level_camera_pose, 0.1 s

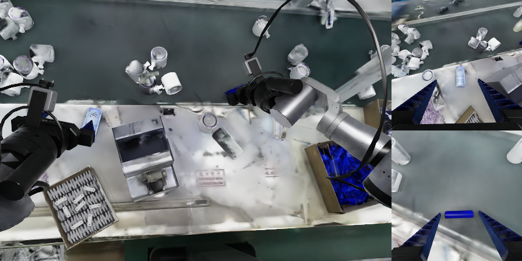R 269 815 407, -28 79 54, 89 0 46, 95. L -210 671 224, 11 72 69, 99 0 -16, 103. Camera 824, 14 95 29, 99 -15 0
R567704352472579554589500546095 L447668306511572569599500484103

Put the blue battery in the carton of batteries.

R567705352472579554589500546096
